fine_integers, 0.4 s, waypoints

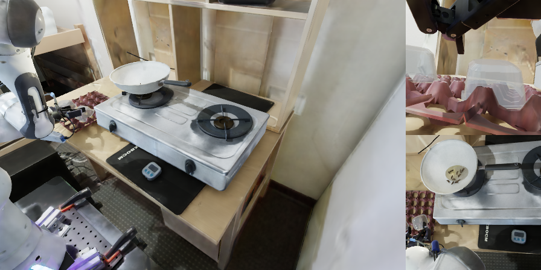R 417 498 87, 91 27 -31, 31 -95 8, 85. Camera 101 -466 624, 61 44 -65, 58 -81 -1
41738,49775,8673,-24078,-4605,-17639,8510

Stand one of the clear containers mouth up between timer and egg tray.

42598,50636,7273,-23919,-4635,-17472,6444
